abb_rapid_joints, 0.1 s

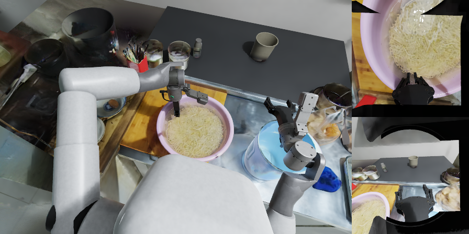R joints 11 9 3 -115 9 52 9, 575 -219 256, 95 16 -26, 17 -99 -1, 72. L joints -104 27 127 -75 -60 45 -46, 494 159 80, 2 -9 -100, -96 -28 0, 14. Camera 47 30 861, 47 15 -87, 32 -95 1
T_ROB_R: MoveAbsJ [11.0,9.2,3.4,-115.0,8.5,52.3,9.1], vmax, fine, tool0;
T_ROB_R: g_MoveTo 72.3;
T_ROB_L: MoveAbsJ [-103.8,27.1,127.2,-75.0,-60.2,44.7,-46.0], vmax, fine, tool0;
T_ROB_L: g_MoveTo 14.5;

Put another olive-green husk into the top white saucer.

T_ROB_R: g_MoveTo 72.4;
T_ROB_L: MoveAbsJ [-102.5,27.6,125.6,-74.8,-58.5,45.3,-46.3], vmax, fine, tool0;
T_ROB_L: g_MoveTo 14.9;
